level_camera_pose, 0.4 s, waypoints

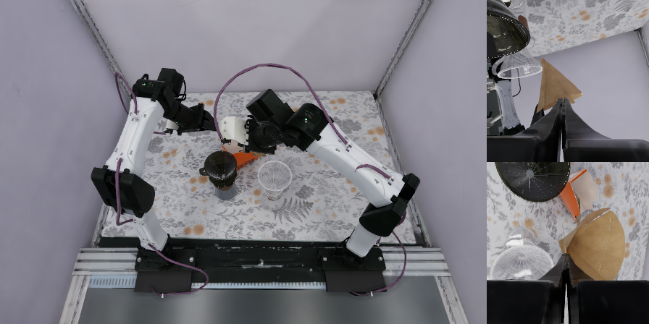R 6 632 421, -53 78 33, 5 -36 93, 0. L -109 645 495, 57 81 10, 15 -23 96, 0. Camera 947, -4 86 50, 100 4 0
R501658355447578533505464593000 L473661374557581510515477596000

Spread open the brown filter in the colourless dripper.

R510651341450573547520457588000 L464668369556582508518478596000
